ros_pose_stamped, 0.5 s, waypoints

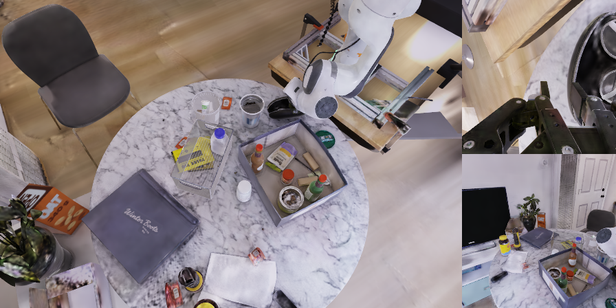R 253 -85 108, -38 -61 -69, 42 55 -72, 29. Camera 953 323 1073, -31 -34 -89, -73 68 0
pose: {position: {x: 0.2533, y: -0.0850, z: 0.1078}, orientation: {x: -0.279, y: -0.876, z: 0.381, w: 0.097}}
gripper: {position: 0.0292}

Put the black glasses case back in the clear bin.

pose: {position: {x: 0.2494, y: -0.0900, z: 0.0826}, orientation: {x: -0.275, y: -0.900, z: 0.329, w: 0.078}}
gripper: {position: 0.0289}
